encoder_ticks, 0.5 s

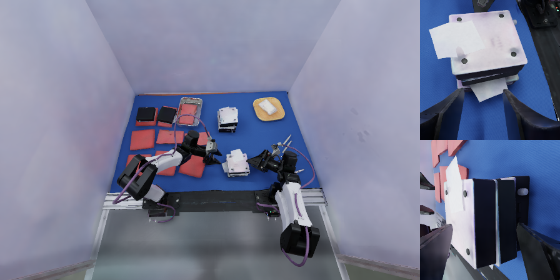R joints -12 30 9 -18 -53 36, 177 -192 94, 62 68 -39, 1 -50 -87, 71. L joints -37 86 38 19 58 22, 193 -16 127, -15 -95 -26, -99 14 6, 44. Camera -140 45 955, 47 -1 -88, -4 -100 0
1909,2389,2152,1838,1443,2459,71,1623,3025,2481,2263,2707,2301,44

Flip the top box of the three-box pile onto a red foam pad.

1910,2385,2151,1838,1446,2462,72,1590,3087,2446,2374,2673,2238,43
